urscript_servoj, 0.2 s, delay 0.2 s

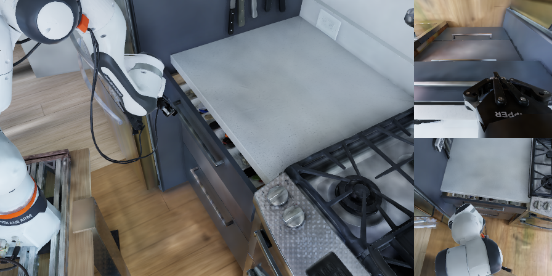R joints 35 25 0 -127 -119 168 135, 448 350 -94, 53 15 -83, -28 96 -1, 0. Camera 376 -559 798, 14 64 -75, 98 -21 0
servoj([0.6183, 0.4415, 0.0014, -2.2240, -2.0790, 2.9286, 2.3610])
rq_move(254)

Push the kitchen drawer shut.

servoj([0.6029, 0.5435, -0.0101, -2.0718, -2.0349, 2.9504, 2.2942])
